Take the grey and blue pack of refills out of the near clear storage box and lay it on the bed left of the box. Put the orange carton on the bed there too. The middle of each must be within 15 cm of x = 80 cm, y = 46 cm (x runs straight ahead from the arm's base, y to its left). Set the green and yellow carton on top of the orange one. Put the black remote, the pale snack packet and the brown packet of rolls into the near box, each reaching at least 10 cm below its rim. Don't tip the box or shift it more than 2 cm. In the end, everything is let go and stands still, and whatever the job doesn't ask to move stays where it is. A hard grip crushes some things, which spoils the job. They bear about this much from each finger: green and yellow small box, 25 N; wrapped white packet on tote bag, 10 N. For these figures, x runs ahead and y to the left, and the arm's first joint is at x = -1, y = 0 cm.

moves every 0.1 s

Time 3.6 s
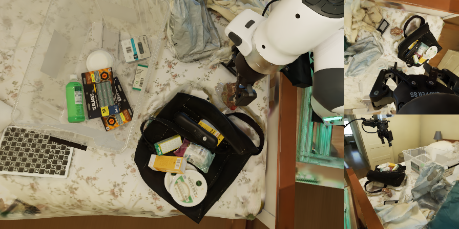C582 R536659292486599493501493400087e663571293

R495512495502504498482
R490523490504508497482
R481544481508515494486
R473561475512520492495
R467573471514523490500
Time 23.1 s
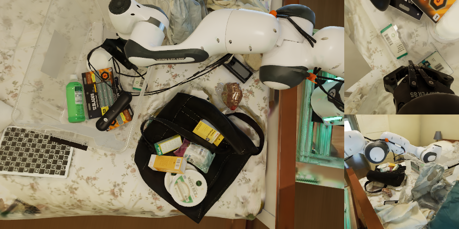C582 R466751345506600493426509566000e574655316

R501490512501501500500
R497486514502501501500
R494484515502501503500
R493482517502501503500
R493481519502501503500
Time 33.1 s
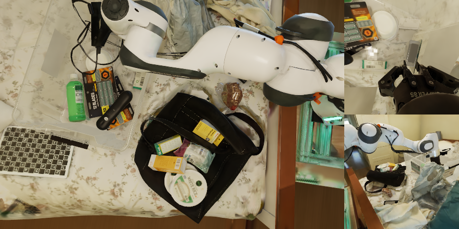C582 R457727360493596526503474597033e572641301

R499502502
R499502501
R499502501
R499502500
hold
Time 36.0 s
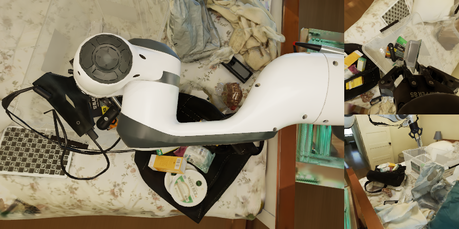C582 R444662288464592512439467572033e588606276

R504501412502489503490
R502502412502489504490
R500502412502489504490
R498502412502489505490
R494507412503489505490
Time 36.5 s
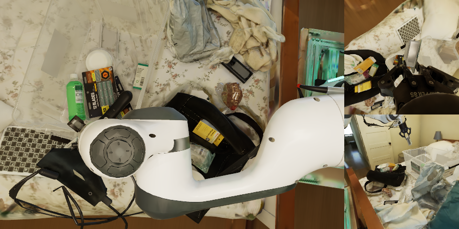C582 R446661254460591509429463561033e591607266

R491512412504488506490
R488529419507489508490
R486544425510491509490
R485565446514495511490
R485579464517498513490
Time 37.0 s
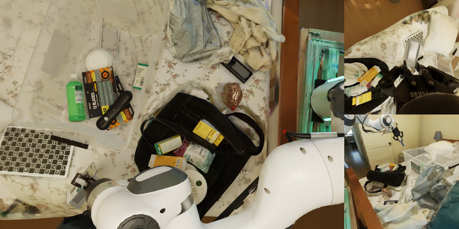C582 R445674227453587513426453547033e590618256

R485587484518500514490
R487589497518500514490
R489588508516500512490
R489585515513500510490
R488579521508500508490
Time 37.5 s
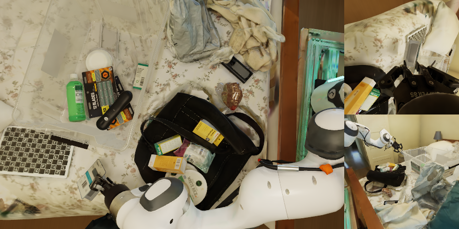C582 R441709227443577531432436536033e588637247

R486574525504499506490e491551500
R486563524501499505490e491548506
R485554520499499504490
R487542511498498503490
R488533505498498503490
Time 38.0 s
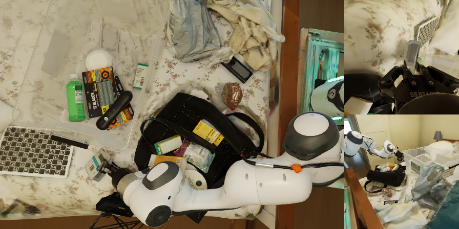C582 R439733237442574534434433533033e585652249

R489524500497498503490
R490520498497498503490
R492513496497498503490
R493507495497499503490
R494502494497499503540
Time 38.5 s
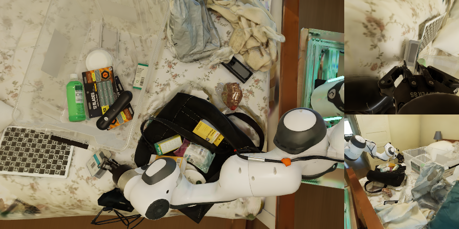C582 R437740239442574534434433532033e583659252

R495499494497499503540
R495498495497499503540
R496498496497499502540
R497500497498500502537
R498501499499500501529
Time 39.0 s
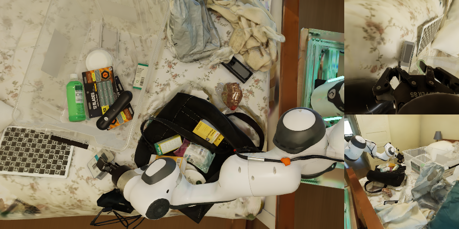C582 R436740238440573532435432534071e583660252

R499501499499500501520
R499501500500500501512
hold
hold
hold
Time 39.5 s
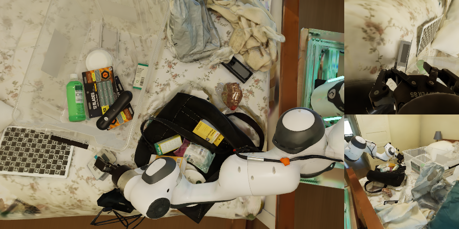C582 R436740237439573532435431534087e583660252

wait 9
R507499497
R514498493
R520488490
R526478490
R530455491
R534436492499501497500
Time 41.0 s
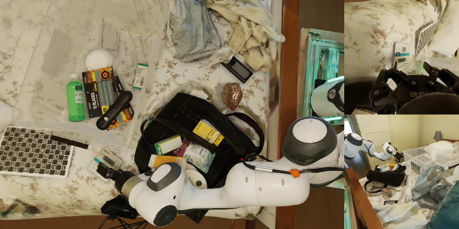C582 R439734232437571532437429532087e588653246

R545430496500495493500e543415462
R558432499501489488500e548402471
R575451505503478481500
R589469510504470476500
R598487513504464473500
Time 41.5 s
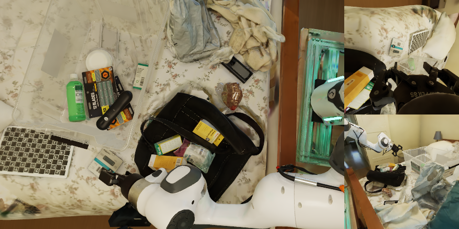C582 R452710233440576524425435515087e599626240

R603496511504460471500
R602499507504457471500
R599497504504455472500
R596495505503454474500
R595494507504454474500
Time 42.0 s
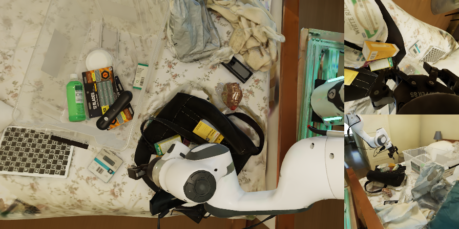C582 R478711238460591506411463472087e605599256

R594497509505454474500
R591498508506454474500
R589504508506455475500
R587509508506456476500
R579515508505461478500
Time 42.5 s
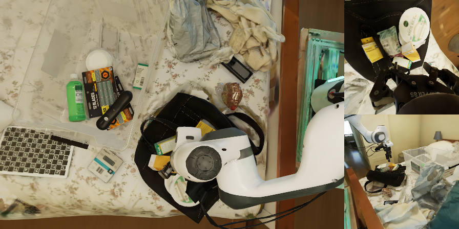C582 R503713242488599499430490429087e609588269

R571519507505465481500
R556517506504472485500
R545514504503477488500
R533507502502484492500
R525502501501489494500
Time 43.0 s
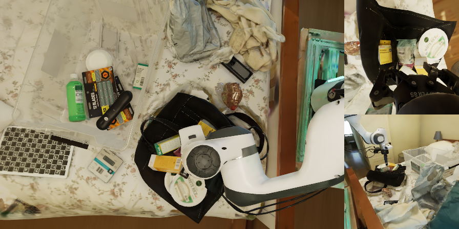C582 R516719244502600501450502414087e610587271

R520500501501492496500
R518499500501494497500
R518498500501494497500
R518498500501495497500
R516498500501496497500
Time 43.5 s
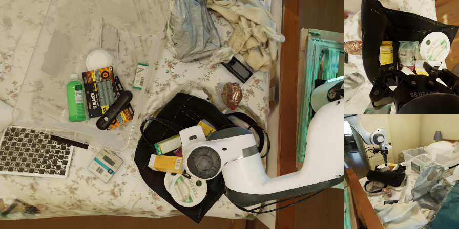C582 R519720244504600502453503412087e610586271

R512496500500497498500
R507496501
R503497501
hold
hold
